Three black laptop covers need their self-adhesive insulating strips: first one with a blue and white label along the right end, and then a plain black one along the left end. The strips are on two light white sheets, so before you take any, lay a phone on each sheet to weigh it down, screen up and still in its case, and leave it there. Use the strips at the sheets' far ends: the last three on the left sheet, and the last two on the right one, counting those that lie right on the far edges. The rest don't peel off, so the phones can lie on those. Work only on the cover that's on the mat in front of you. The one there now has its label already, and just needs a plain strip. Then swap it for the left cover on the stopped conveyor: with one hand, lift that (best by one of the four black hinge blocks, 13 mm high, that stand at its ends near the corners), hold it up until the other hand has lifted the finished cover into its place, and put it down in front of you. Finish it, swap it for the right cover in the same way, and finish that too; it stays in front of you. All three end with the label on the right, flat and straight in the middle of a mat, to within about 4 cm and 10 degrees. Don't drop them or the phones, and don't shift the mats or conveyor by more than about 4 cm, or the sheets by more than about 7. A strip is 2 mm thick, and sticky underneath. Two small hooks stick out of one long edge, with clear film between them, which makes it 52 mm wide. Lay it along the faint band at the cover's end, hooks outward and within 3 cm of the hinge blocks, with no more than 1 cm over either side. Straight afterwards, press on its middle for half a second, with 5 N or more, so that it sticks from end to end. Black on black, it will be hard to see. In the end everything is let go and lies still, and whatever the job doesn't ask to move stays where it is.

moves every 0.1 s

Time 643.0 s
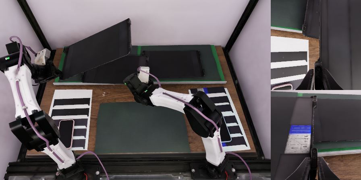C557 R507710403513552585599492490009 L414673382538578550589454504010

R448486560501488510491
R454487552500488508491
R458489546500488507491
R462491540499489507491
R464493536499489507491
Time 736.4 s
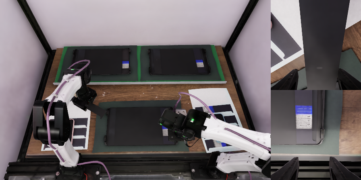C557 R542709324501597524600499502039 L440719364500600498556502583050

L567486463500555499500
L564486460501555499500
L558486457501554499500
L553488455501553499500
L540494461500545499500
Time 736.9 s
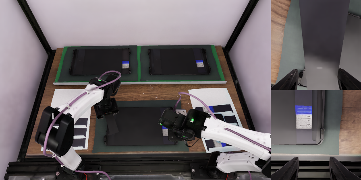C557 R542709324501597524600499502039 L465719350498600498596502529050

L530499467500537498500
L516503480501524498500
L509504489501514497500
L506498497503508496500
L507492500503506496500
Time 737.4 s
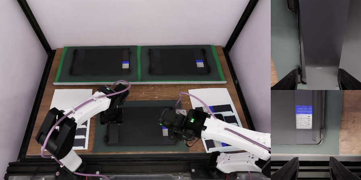C557 R542709324501597524600499502039 L469724343496600496600504506050

L506490499503505496500
L506489498502504496500
L505489498502504497500
L505489497502503497500
L504490497502503497500
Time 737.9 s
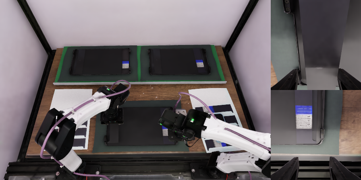C557 R542709324501597524600499502039 L470723343498600498600502504050

L503492498501502497500
L502495499
hold
hold
hold
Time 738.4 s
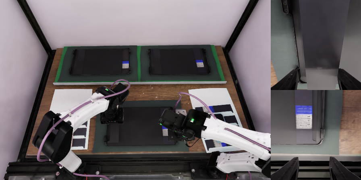C557 R542709324501597524600499502039 L471721343500600500600500502050

hold
hold
hold
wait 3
L501505502
L500509503
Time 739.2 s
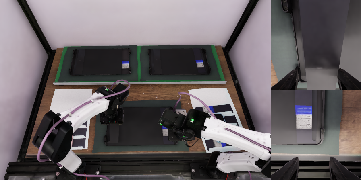C557 R542709324501597524600499502039 L470721342500600499600500502050

L500518503
L499527503
L498534502
L497538500
L498532501
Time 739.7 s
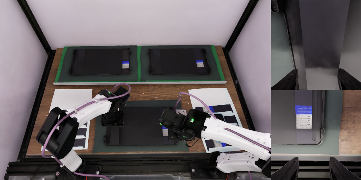C557 R542709324501597524600499502039 L470729343499600497600501502050

L499526502
L499518502
L498514501
L497511500
L496510498
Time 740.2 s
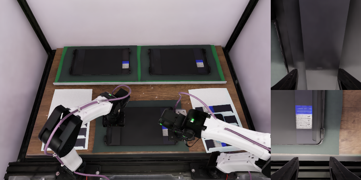C557 R542709324501597524600499502039 L471733344500600500600500501050

L496509497
L495509496
L495509496499500501514
L495507496499500501509
L497504498499500501506
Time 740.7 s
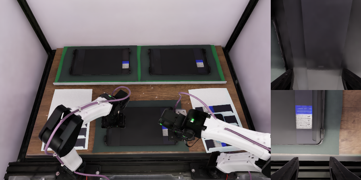C557 R542709324501597524600499502039 L470735343500600499600500501060

hold
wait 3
L499491500
L499481500
L500477500
L500473501
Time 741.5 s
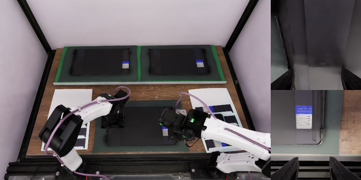C557 R542709324501597524600499502039 L470734342499600496600502501059

L503476503502500499460
L503481504503500498460
L504487504504500498464
L505491504504500498488
L505497505504500498494
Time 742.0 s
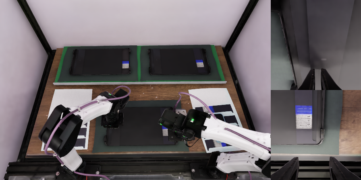C557 R542709324501597524600499502039 L469733342498600495600502501007

L505503504504500498500
L504508503504500498500
L503512502503500499500
L503512502
L503515502
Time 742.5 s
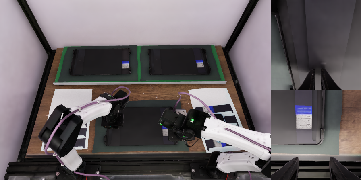C557 R542709324501597524600499502039 L470735342499600497600501501007

L503515502
L503515502
L503514503
L502514503
L502514503
L503514502
L503514502
L503514502
L503514503
L503514502
L503514502
L503514502
L502514503
L502514503
L502510503
L503505502
L503491502
L503478502
L503463501
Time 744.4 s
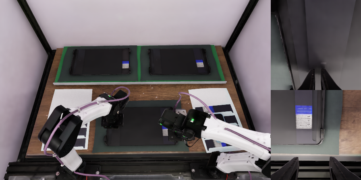C557 R542709324501597524600499502039 L470734342499600497600501501007

L504448502
L503441495506499499500
L499441485509499499500
L493450467513498500534
L490457457515498501534
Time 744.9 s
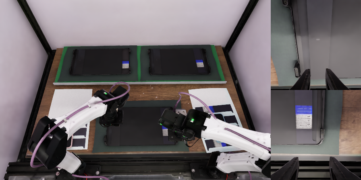C557 R542709324501597524600499502039 L471718338501600505600499500029

L486467453516497502522
L482474453516495503500
L483482465513493504500
L485486476511492504500
L487491490507492503500
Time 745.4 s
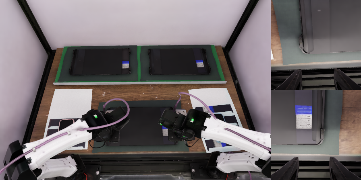C557 R542709324501597524600499502039 L469710322501598520600499498040

L489495497505493503500
L491496500504495502500
L493495500504496501500
L494495500503498501500
L495495500503498501500
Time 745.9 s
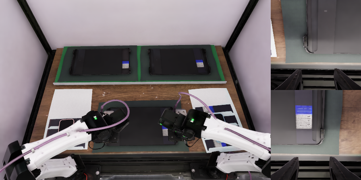C557 R542709324501597524600499502039 L467709322498598522600501503040

L496495500
L497496500
L499498500
hold
L501499501
